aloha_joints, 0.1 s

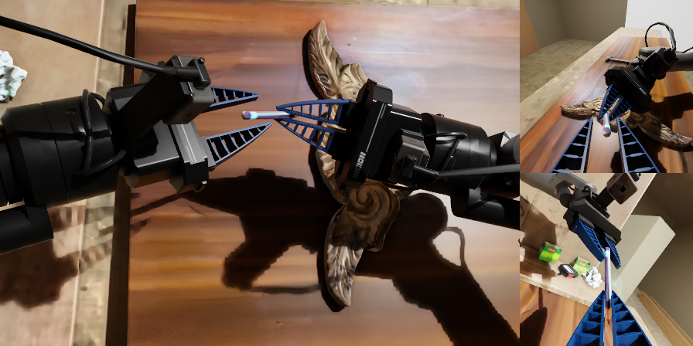R joints -16 -19 23 -91 65 -51 -39, 351 100 194, 20 98 9, 80 -21 56, 7. L joints 2 56 0 -114 -56 -55 -17, 338 143 231, 33 -91 -26, -94 -34 3, 30. Camera 153 202 719, 24 -13 -96, -3 -99 12
[0.029, 0.983, 0.007, -1.982, -0.973, -0.966, -0.296, 0.29, -0.274, -0.330, 0.404, -1.583, 1.127, -0.890, -0.687, 0.07]

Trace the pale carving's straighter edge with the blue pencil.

[0.029, 0.973, -0.002, -1.991, -0.989, -0.946, -0.297, 0.30, -0.274, -0.330, 0.404, -1.582, 1.127, -0.889, -0.687, 0.00]
